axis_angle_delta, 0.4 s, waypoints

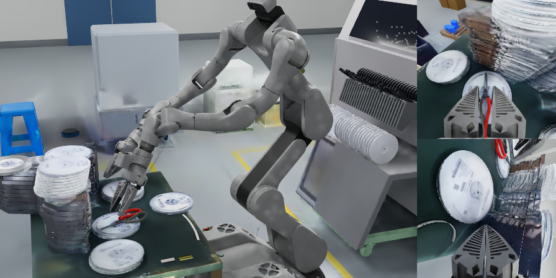R 632 -228 57, 77 26 -58, 52 29 81, 0. L 690 122 70, 54 18 -82, 32 -95 0, 39. Base. Camera 1115 1726 939, -42 -84 -34, -90 44 0

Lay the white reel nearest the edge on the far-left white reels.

right position: 0.0 0.0 0.0; rotation: -0.97 -0.04 0.24 0.1
left position: -1.7 12.6 -0.4; rotation: 0.97 -0.17 -0.16 27.4; gripper: 4.0
base: 0.0 0.0 0.0
